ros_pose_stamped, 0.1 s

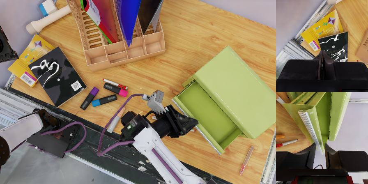R 228 -164 141, 77 -55 -33, 23 -24 94, 29. L 191 492 153, 31 30 -90, 70 -71 0, 0. Camera 155 1 749, 15 6 -99, 40 -92 0
right_pose: {position: {x: 0.2277, y: -0.1643, z: 0.1414}, orientation: {x: 0.736, y: 0.350, z: 0.279, w: 0.508}}
right_gripper: {position: 0.0287}
left_pose: {position: {x: 0.1914, y: 0.4924, z: 0.1528}, orientation: {x: -0.902, y: -0.371, z: -0.204, w: 0.084}}
left_gripper: {position: 0.0000}

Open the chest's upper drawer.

right_pose: {position: {x: 0.2013, y: -0.1585, z: 0.1371}, orientation: {x: 0.743, y: 0.350, z: 0.250, w: 0.514}}
right_gripper: {position: 0.0299}
left_pose: {position: {x: 0.1913, y: 0.4923, z: 0.1529}, orientation: {x: -0.902, y: -0.371, z: -0.204, w: 0.084}}
